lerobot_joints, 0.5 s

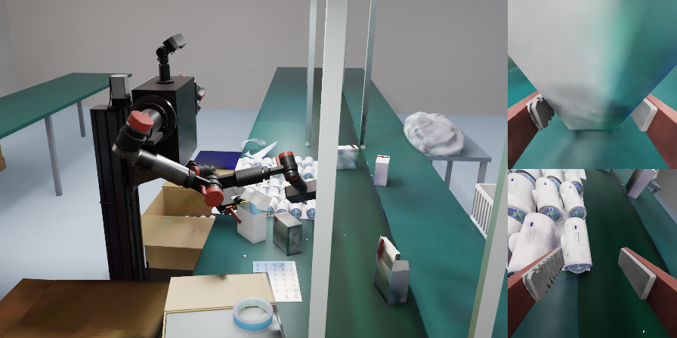R joints 147 -106 -94 -41 -143 -69 99, 570 22 90, 28 74 -61, 95 -11 30, 59. L joints -59 -112 146 -97 26 25 12, 316 -105 60, 60 -72 -35, -77 -64 0, 57. Camera 530 -1771 871, -10 93 -34, 99 11 0
{"right_j1.pos": 147.3, "right_j2.pos": -106.4, "right_j3.pos": -93.5, "right_j4.pos": -40.8, "right_j5.pos": -142.6, "right_j6.pos": -69.3, "right_j7.pos": 98.5, "right_grip.pos": 84, "left_j1.pos": -58.9, "left_j2.pos": -111.5, "left_j3.pos": 145.8, "left_j4.pos": -97.4, "left_j5.pos": 26.2, "left_j6.pos": 24.6, "left_j7.pos": 11.6, "left_grip.pos": 82}

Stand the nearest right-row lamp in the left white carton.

{"right_j1.pos": 147.7, "right_j2.pos": -106.1, "right_j3.pos": -91.0, "right_j4.pos": -32.8, "right_j5.pos": -136.9, "right_j6.pos": -64.9, "right_j7.pos": 93.0, "right_grip.pos": 92, "left_j1.pos": -58.9, "left_j2.pos": -111.5, "left_j3.pos": 145.8, "left_j4.pos": -97.4, "left_j5.pos": 26.2, "left_j6.pos": 24.6, "left_j7.pos": 11.6, "left_grip.pos": 77}
